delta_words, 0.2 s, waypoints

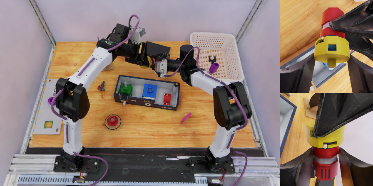R 56 775 620, -94 20 27, 2 -78 63, 44. L 16 758 606, 69 63 35, 69 -43 -58, 58. Camera 974, 0 87 50, 100 0 0

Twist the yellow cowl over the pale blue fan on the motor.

R left 2 up 2 near 2 ccw 1 close 44 L up 1 tipaway 0 close 40
